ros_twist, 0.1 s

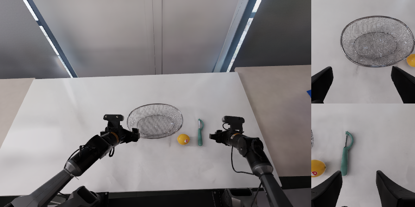R 251 -285 163, 56 4 -83, -6 -99 -9, 53. L 261 147 208, 61 -23 -76, -17 -97 16, 93. Camera -86 7 923, 56 1 -83, -1 -100 -2

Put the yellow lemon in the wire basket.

right_twist: {linear: {x: 0.051, y: -0.002, z: -0.049}, angular: {x: 0.01, y: 0.33, z: -0.01}}
right_gripper: {position: 0.052}
left_twist: {linear: {x: 0.039, y: -0.148, z: -0.044}, angular: {x: 0.04, y: 0.29, z: 0.03}}
left_gripper: {position: 0.092}
